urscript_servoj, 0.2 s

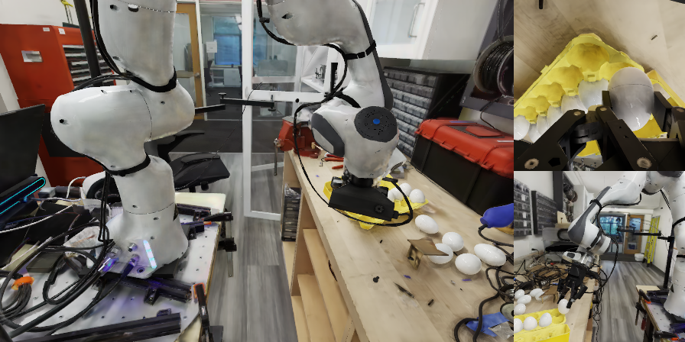R joints -38 20 44 -138 67 159 -124, 527 116 86, 26 54 -80, -90 44 0, 44. Camera 220 -484 467, 3 90 -44, 100 -3 2
servoj([-0.6632, 0.3427, 0.7745, -2.4044, 1.1721, 2.7806, -2.1729])
rq_move(129)

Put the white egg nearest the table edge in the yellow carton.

servoj([-0.7053, 0.4385, 0.8153, -2.3454, 1.2997, 2.7759, -2.3295])
rq_move(168)
